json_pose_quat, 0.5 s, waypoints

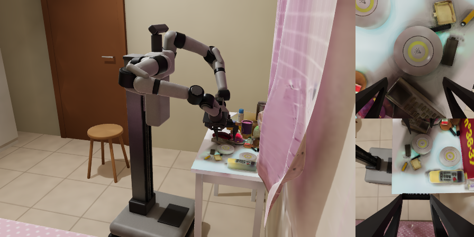R 440 -245 222, -6 57 -82, 100 9 -1, 43. L 433 18 58, 14 -36 -92, -92 -38 1, 89. Base. Camera 732 -1479 728, -34 87 -34, 93 36 0
{"right": {"position": [0.440, -0.245, 0.222], "rotation": [0.223, -0.646, -0.702, -0.199], "gripper": 0.043}, "left": {"position": [0.433, 0.018, 0.058], "rotation": [0.111, 0.815, -0.545, 0.160], "gripper": 0.089}, "base": [0.000, 0.000, 0.000]}

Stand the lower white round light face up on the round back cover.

{"right": {"position": [0.440, -0.246, 0.222], "gripper": 0.038}, "left": {"position": [0.435, 0.016, 0.057], "rotation": [0.112, 0.814, -0.547, 0.162], "gripper": 0.090}}
